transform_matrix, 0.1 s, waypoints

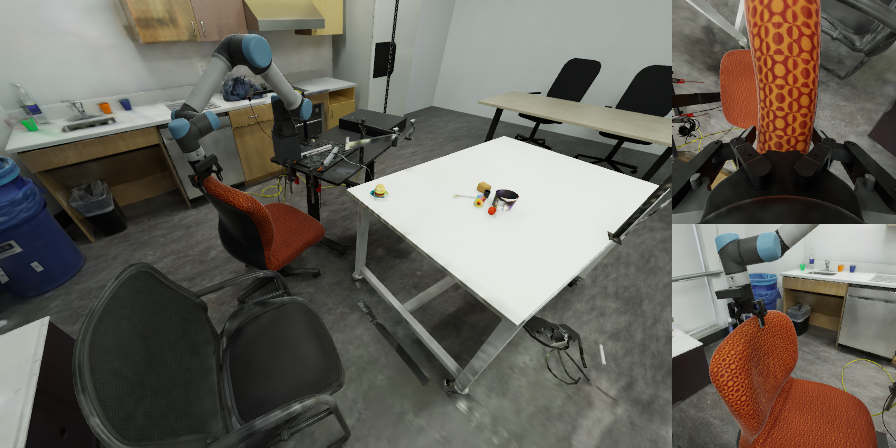R 426 -534 937, -7 16 -98, 41 -90 -17, 85. Camera 1599 -573 1545, -66 40 -63, 52 86 0
matrix: 0.909 0.410 -0.073 0.426 0.417 -0.895 0.156 -0.534 -0.001 -0.173 -0.985 0.937; gripper: 0.085

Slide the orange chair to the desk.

matrix: 0.911 0.408 -0.070 0.428 0.413 -0.897 0.158 -0.537 0.002 -0.173 -0.985 0.956
